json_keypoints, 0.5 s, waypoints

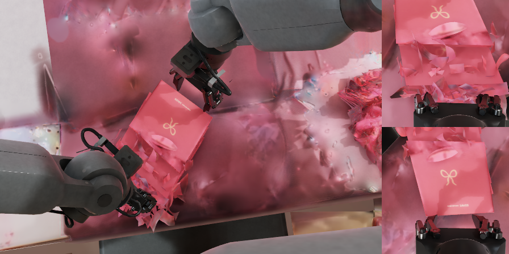R 427 -21 47, -13 14 -98, 73 69 0, 72. L 259 109 18, 12 -16 -98, -75 -66 1, 71. Camera 116 16 1076, 24 -3 -97, -11 -99 0
{"right": {"points": [443.2, -38.4, 164.7, 393.8, -52.7, 47.0, 460.5, 10.1, 47.0]}, "left": {"points": [244.5, 127.5, 135.8, 225.0, 78.4, 18.9, 293.1, 138.8, 17.6]}}

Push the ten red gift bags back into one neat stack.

{"right": {"points": [417.4, -9.8, 174.0, 368.1, -23.8, 56.5, 433.8, 38.2, 56.3]}, "left": {"points": [264.5, 120.2, 134.3, 246.4, 72.7, 16.6, 313.9, 132.5, 16.6]}}
